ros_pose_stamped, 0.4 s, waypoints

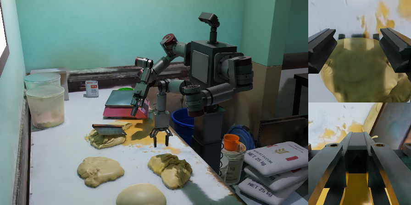R 435 -85 165, 46 39 -79, 64 -77 0, 0. L 365 213 79, -1 -4 -100, -99 16 0, 55. Camera 943 1674 907, -32 -88 -34, -94 35 0
right_pose: {position: {x: 0.4352, y: -0.0853, z: 0.1650}, orientation: {x: -0.890, y: -0.323, z: -0.301, w: 0.111}}
right_gripper: {position: 0.0000}
left_pose: {position: {x: 0.3651, y: 0.2135, z: 0.0793}, orientation: {x: 0.649, y: -0.761, z: 0.012, w: 0.017}}
left_gripper: {position: 0.0545}

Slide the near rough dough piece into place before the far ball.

right_pose: {position: {x: 0.4353, y: -0.0852, z: 0.1652}, orientation: {x: -0.890, y: -0.324, z: -0.301, w: 0.111}}
right_gripper: {position: 0.0001}
left_pose: {position: {x: 0.3715, y: 0.2188, z: 0.0382}, orientation: {x: 0.667, y: -0.745, z: 0.009, w: 0.017}}
left_gripper: {position: 0.0562}
